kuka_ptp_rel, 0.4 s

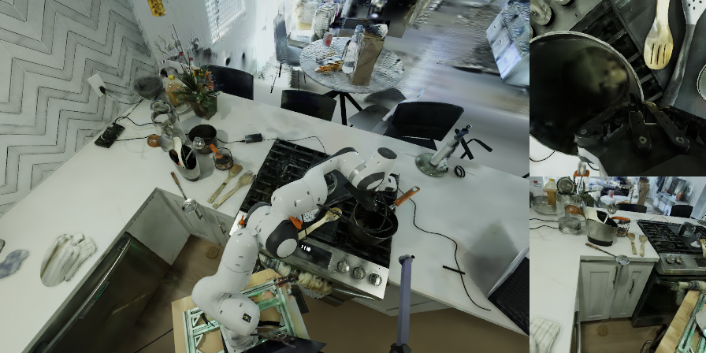R joints -46 40 -40 -67 20 98 -6, 209 -687 142, -10 0 -100, 97 23 -9, 4. Camera -124 -105 1097, 54 -18 -82, -31 -95 0

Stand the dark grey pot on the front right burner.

PTP_REL {A1 -0.08, A2 0.13, A3 0.06, A4 0.22, A5 -0.04, A6 -0.23, A7 0.00}
GRIP(35.7)
